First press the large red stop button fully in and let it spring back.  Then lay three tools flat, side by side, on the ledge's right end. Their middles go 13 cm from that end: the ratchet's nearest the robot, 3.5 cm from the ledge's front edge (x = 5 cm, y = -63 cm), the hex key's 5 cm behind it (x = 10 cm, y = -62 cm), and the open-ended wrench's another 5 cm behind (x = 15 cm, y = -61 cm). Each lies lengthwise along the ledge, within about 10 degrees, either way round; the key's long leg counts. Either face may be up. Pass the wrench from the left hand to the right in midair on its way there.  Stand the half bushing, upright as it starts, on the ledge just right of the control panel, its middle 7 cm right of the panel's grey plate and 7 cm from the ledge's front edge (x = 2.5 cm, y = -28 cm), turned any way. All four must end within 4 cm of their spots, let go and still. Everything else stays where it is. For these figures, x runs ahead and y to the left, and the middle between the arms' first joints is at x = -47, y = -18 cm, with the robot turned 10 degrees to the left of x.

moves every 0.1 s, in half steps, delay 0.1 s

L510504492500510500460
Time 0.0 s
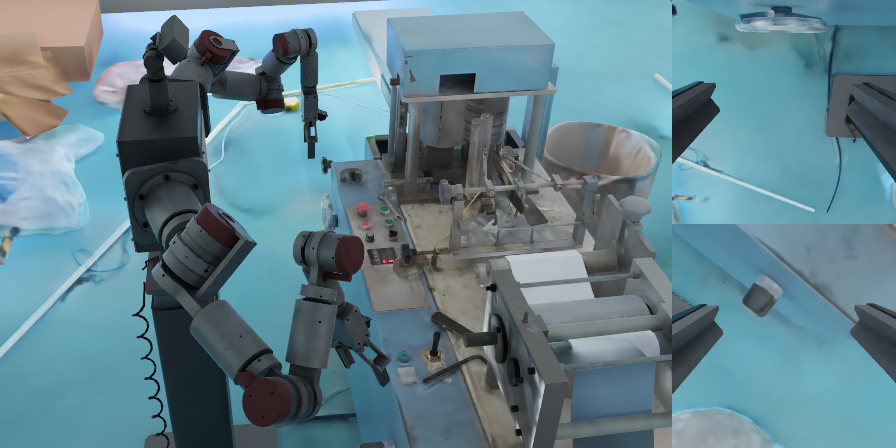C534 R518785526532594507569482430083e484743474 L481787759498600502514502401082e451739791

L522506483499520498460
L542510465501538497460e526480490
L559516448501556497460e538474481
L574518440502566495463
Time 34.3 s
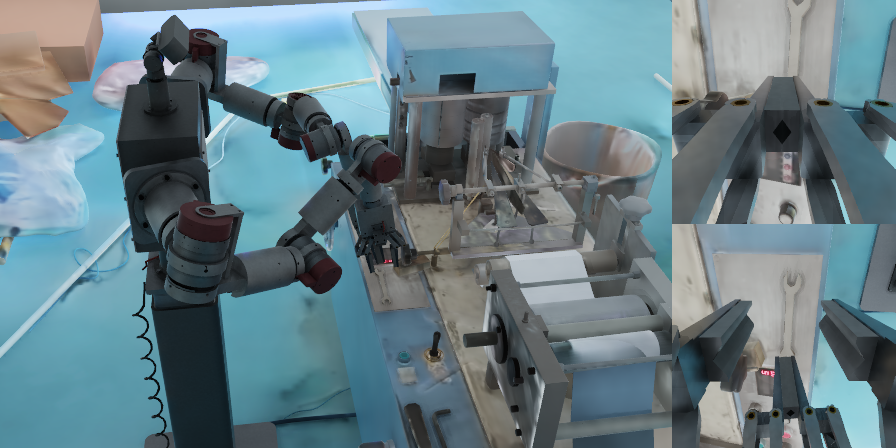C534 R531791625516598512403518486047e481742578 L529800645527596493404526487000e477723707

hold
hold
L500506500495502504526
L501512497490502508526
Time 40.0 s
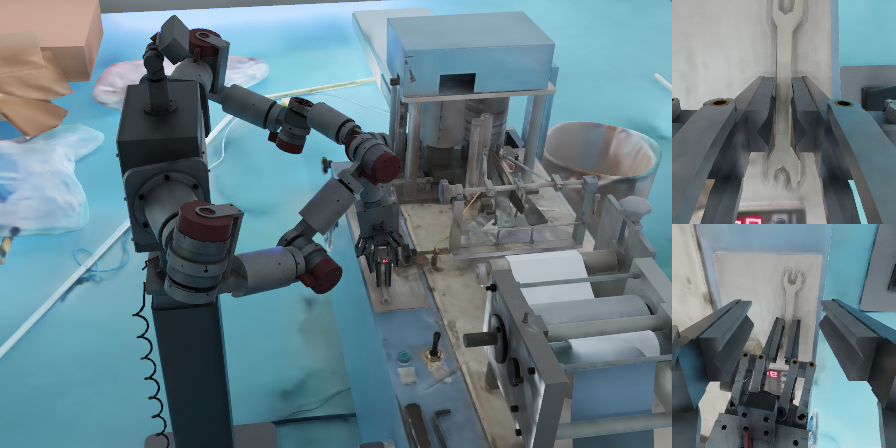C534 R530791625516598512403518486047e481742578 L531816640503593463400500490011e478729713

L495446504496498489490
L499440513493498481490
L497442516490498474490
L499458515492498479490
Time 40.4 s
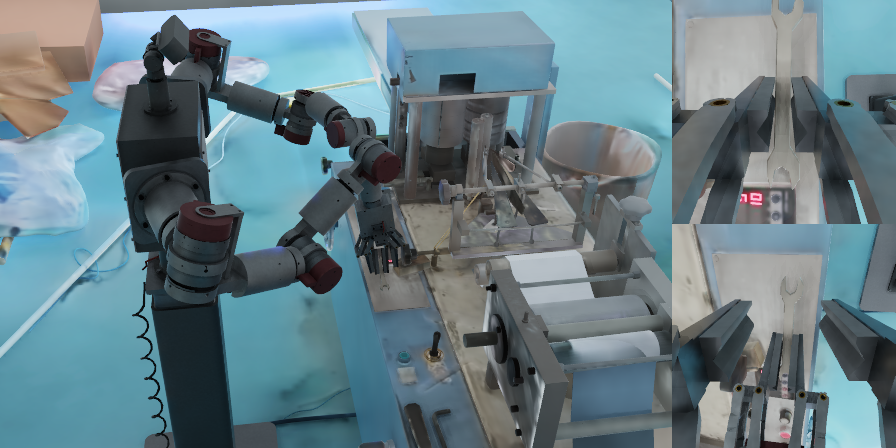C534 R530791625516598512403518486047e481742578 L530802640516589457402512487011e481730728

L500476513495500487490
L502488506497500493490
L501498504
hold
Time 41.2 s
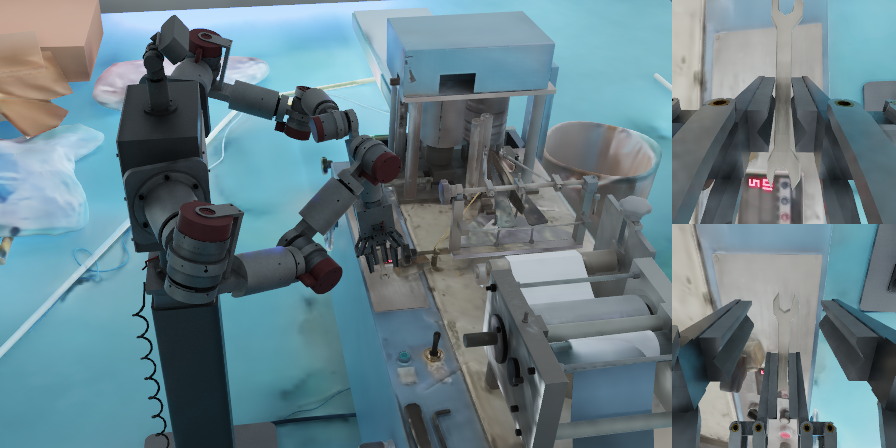C534 R530792625516598512403518486044e481743578 L530799642522587456402518487011e481732737

R501518504500502500494
R502524506
R504526505500502500500e510514486
R504526505e511514483
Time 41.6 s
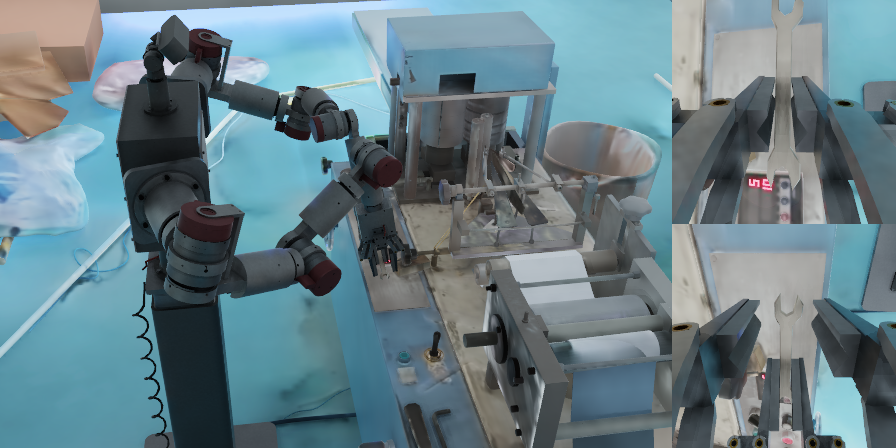C534 R531796626516598512402518488037e481744577 L530799642522587456402518487011e481732737

R506520498
R502512499
R500506500500502500463
R500502500500502500463
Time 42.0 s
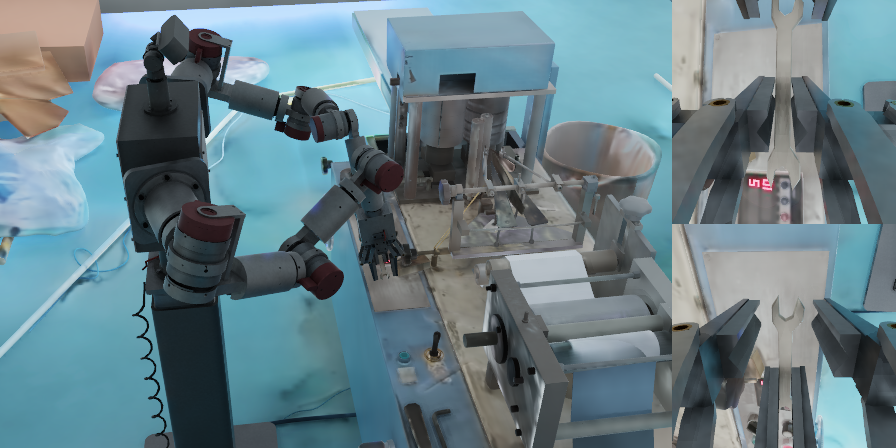C534 R532798626517598512402518488030e482745575 L530799642522587456402518487011e481732737

R500500500500500500478
R500500500500500500480
R500500500499500498480
R500500500500500500480
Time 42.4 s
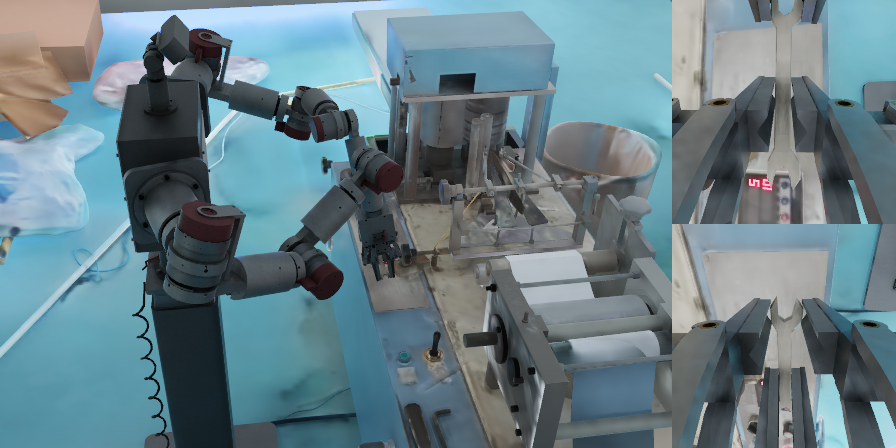C534 R532799626517598512402518489022e482745575 L530799642522587456402518487011e481732737

Re507500495
hold
hold
hold
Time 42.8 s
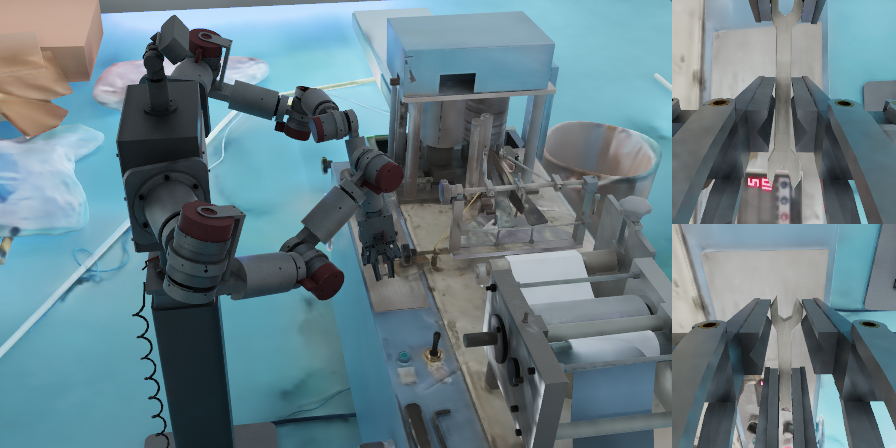C534 R532799626517598512402518489022e482746575 L530800642522587456402518487011e481732737

hold
L500500500500500500514
L500500500500500500514
L500500500500500500511
hold
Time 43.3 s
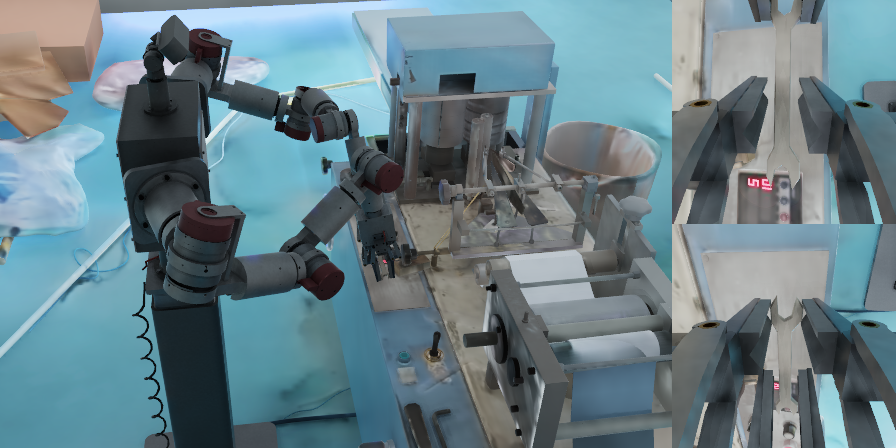C534 R532799626517598512402518489022e482746575 L530800642522587456402518487023e481732737

hold
hold
hold
R502500493 L500496504500500500540
R501500485 L497494510500500500540
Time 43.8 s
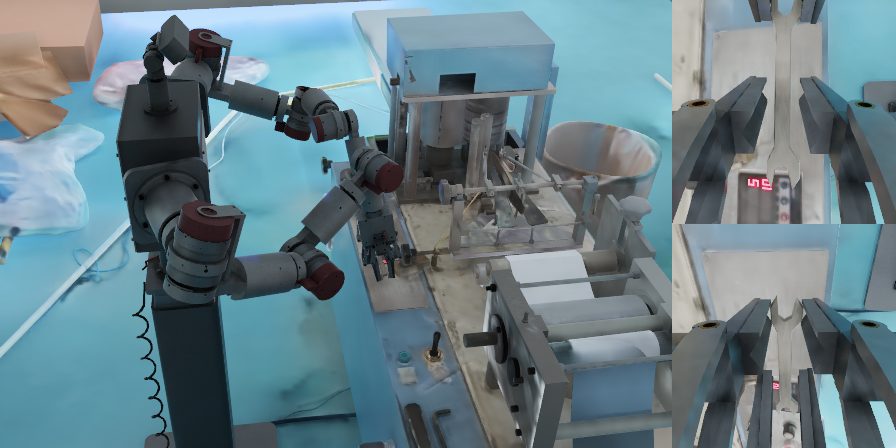C534 R532799626517598512402518489022e482746574 L530799642522587456402518487030e481732737

R506502459 L495492527500498500540
R511504438 L492490546500498500527
R519506409502500499490 L489496579500498500514
R525508390e528546421 L487500603500496500505
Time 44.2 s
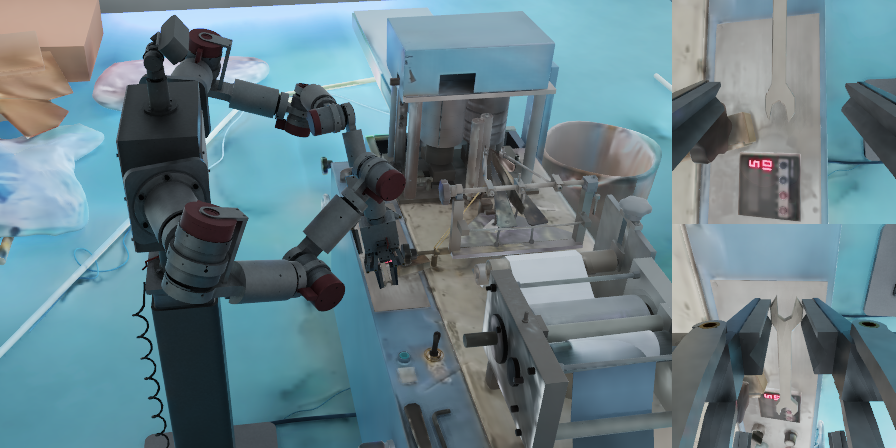C534 R534798616517598513403519488022e484750569 L528797649522587455403518487080e480733745

R530510375502500499490e533542411 L487508625498492501500
R535510367 L485512636497490499500
R535510365 L483516643495482498500
R535510367502502499490 L483518643493476498500
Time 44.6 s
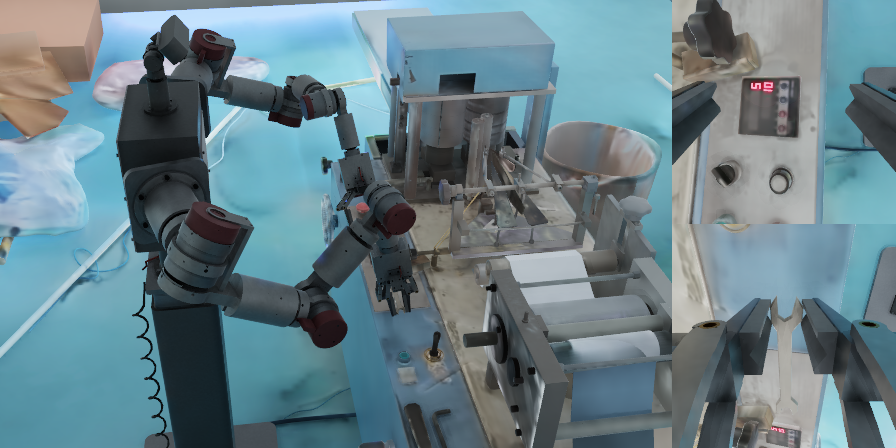C534 R540799591518597514403520487022e489758552 L524797674525585454404518481082e470737768

R534508368 L480518644490468495500
R533510366503502501490 L480518644485460495500
R534508368 L477522648485454495500
R533508366502502499490 L477524648485450493500
